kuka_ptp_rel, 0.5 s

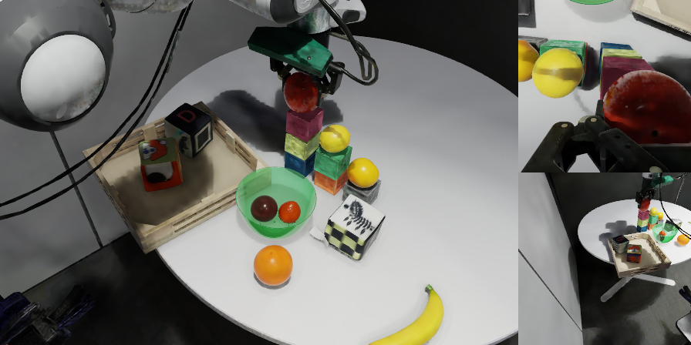R joints -3 52 1 -63 2 119 -8, 792 -18 193, 8 5 -100, -9 99 4, 71. Camera 162 -402 746, 54 42 -73, 62 -79 0

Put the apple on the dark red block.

PTP_REL {A1 -0.61, A2 0.13, A3 1.00, A4 0.21, A5 -0.96, A6 -0.01, A7 0.70}
GRIP(32.0)
